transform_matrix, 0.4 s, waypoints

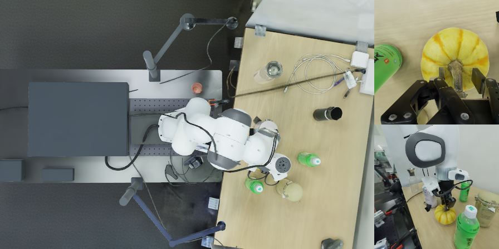R 384 -166 93, -1 0 -100, 36 93 -1, 46. Camera -67 -12 2013, 3 1 -100, 100 0 3
matrix: -0.934 0.357 -0.008 0.384 0.357 0.934 -0.002 -0.166 0.007 -0.005 -1.000 0.093; gripper: 0.046

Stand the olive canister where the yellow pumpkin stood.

matrix: -0.934 0.357 -0.007 0.386 0.357 0.934 -0.005 -0.166 0.005 -0.007 -1.000 0.094
